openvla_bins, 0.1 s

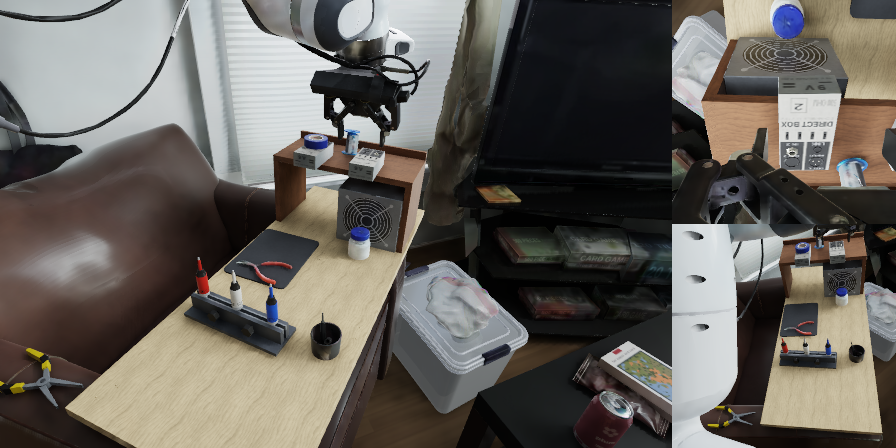R 52 -170 776, 5 67 74, -94 -22 27, 85. Camera 744, 4 -85 -52

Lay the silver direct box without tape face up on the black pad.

129 126 129 128 128 128 243
